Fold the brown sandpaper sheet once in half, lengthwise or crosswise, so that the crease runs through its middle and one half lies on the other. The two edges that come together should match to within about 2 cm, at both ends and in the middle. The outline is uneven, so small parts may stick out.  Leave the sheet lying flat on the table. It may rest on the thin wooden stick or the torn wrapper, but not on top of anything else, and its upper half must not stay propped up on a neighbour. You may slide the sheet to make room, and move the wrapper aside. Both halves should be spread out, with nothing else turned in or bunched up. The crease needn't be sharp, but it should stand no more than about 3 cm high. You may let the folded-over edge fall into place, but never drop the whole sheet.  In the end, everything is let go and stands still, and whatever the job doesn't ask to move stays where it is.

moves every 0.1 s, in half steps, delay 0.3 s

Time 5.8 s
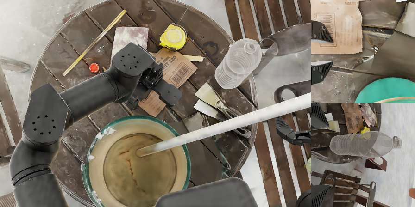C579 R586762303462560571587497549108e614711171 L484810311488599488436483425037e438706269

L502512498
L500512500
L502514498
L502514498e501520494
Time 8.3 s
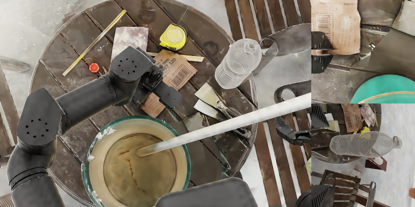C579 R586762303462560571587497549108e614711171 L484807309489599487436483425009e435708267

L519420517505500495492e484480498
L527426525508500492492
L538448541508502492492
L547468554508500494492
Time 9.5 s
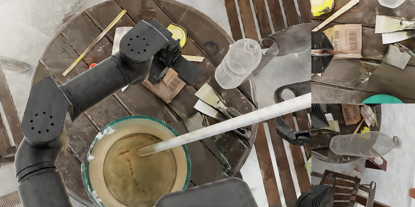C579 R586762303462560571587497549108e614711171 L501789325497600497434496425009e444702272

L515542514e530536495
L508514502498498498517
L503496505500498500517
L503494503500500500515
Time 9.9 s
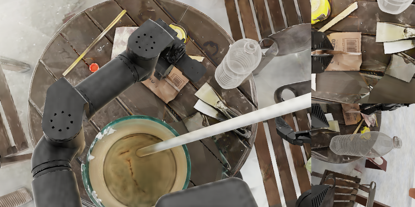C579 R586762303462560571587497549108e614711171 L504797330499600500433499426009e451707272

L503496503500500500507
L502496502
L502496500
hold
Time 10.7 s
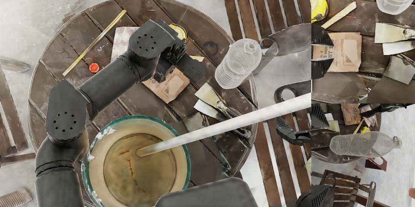C579 R586762303462560571587497549108e614711171 L505798330499600499434499425024e452708272

L488400499502500498535
L474394498502500498540
L466396496502502498540
L476438499500500500534e468480495
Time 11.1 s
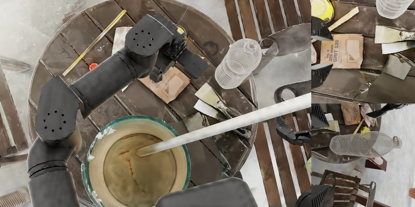C579 R586762303462560571587497549108e614711171 L504786330499600499434499425055e448703272

L494478501500500500522
L505502497500500498510
L502502498
hold
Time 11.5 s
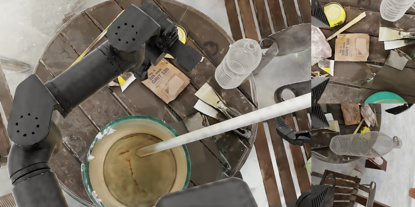C579 R586762303462560571587497549108e614711171 L498770330499600500434499425101e440696272

hold
hold
hold
hold
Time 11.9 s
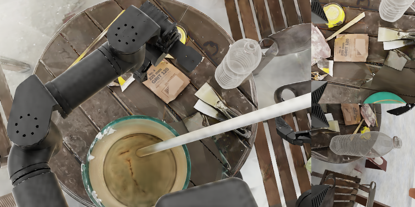C579 R586762303462560571587497549108e614711171 L499770329500600500434500425107e440697272

hold
hold
hold
hold
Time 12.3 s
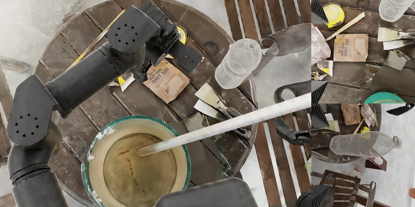C579 R586762303462560571587497549108e614711171 L499770329500600500434500425107e440697271

hold
hold
hold
hold
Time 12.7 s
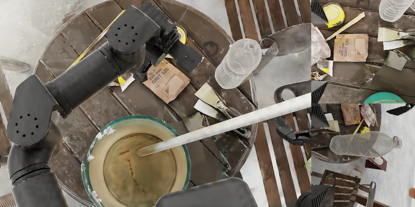C579 R586762303462560571587497549108e614711171 L499770329500600500434500425107e439697271

hold
hold
hold
hold
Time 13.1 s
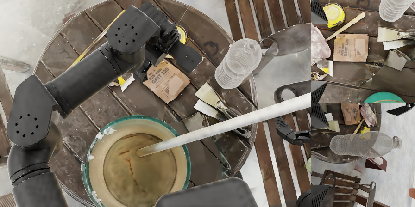C579 R586762303462560571587497549108e614711171 L499770329500600500434500425107e439697271

done
